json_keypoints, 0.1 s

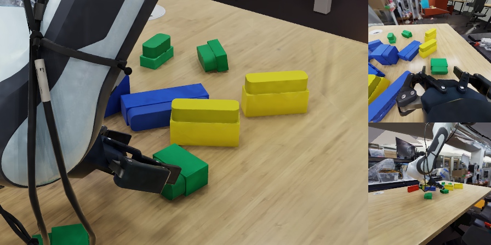R 482 78 51, -16 -82 -55, -98 18 1, 88. Camera 111 500 464, 51 -67 -54, -80 -61 0
{"arm": {"points": [501.9, 176.2, 116.3, 535.4, 67.6, 50.1, 429.5, 87.5, 51.5]}}

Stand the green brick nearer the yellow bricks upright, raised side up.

{"arm": {"points": [490.0, 157.7, 101.8, 525.8, 51.2, 33.3, 419.7, 70.4, 33.0]}}
